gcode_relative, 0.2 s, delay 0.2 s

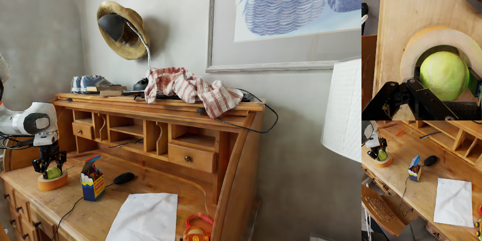R 479 303 54, 0 1 -100, 96 29 0, 64. Camera 246 -671 478, 77 61 -20, 63 -78 0

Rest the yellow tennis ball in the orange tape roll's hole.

G91 G1 X0.1 Y-0.8 Z2.1 A0.0 B0.0 C0.0 S81.7
